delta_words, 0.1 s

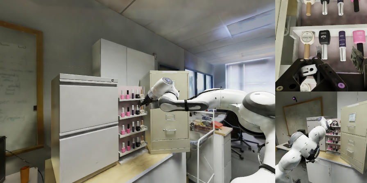R 31 124 932, -45 55 70, -85 -1 -53, 60. Camera 573, 0 -1 100, 100 1 0

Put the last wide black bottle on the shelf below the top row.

R right 18 down 2 near 53 cw 1 tipright 1 open 28
